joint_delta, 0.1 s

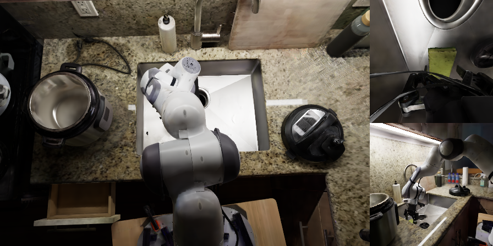R joints -5 45 4 -104 32 146 -113, 633 35 -136, 2 33 -94, -100 8 0, 88. Camera 242 4 989, 23 -4 -97, -15 -99 0

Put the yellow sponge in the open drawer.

R496514504514501500492460
